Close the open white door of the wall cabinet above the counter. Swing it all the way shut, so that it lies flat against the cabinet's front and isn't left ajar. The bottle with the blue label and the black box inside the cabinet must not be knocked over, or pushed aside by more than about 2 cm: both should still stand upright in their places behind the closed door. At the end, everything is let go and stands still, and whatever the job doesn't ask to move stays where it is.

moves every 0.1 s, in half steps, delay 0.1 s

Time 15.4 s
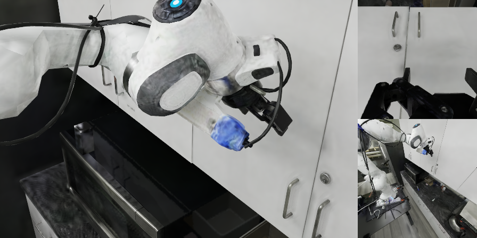C533 R543616432548579538439500579088e409567348

hold
hold
hold
hold
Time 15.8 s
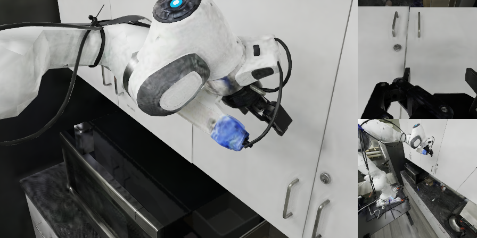C533 R543616432548579538439500579088e409567348

hold
hold
hold
hold
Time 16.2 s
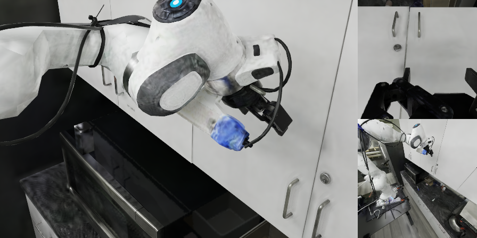C533 R543616432548579538439500579088e409567348

done
